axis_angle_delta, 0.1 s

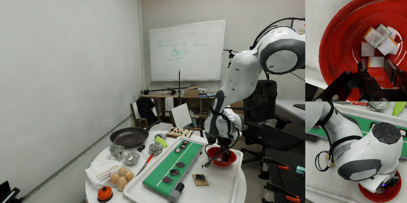R 407 -151 30, -12 -4 -99, 38 -92 -1, 36. Camera 331 745 604, 53 -81 -24, -84 -54 -4

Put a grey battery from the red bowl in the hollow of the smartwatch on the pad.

position: 0.1 -0.3 -0.6; rotation: 0.27 0.13 0.95 1.5; gripper: 3.6
